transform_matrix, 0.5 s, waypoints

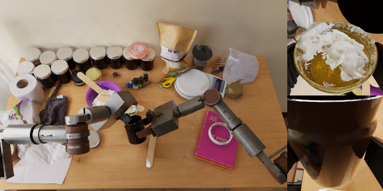R 389 10 105, -22 86 -47, 81 -11 -58, 71. L 438 61 182, 49 -41 -77, -42 67 -62, 64. Camera 36 5 989, 49 0 -87, -1 -100 0
right matrix: 0.545 0.810 -0.217 0.389 0.506 -0.111 0.856 0.010 0.669 -0.576 -0.470 0.105; gripper: 0.071
left matrix: -0.767 -0.416 0.489 0.438 -0.623 0.667 -0.408 0.061 -0.156 -0.617 -0.771 0.182; gripper: 0.064

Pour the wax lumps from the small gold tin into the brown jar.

right matrix: 0.520 0.828 -0.209 0.389 0.503 -0.099 0.859 0.011 0.691 -0.552 -0.468 0.105; gripper: 0.030
left matrix: -0.676 -0.216 0.705 0.423 -0.584 0.740 -0.333 0.055 -0.450 -0.637 -0.626 0.182; gripper: 0.062
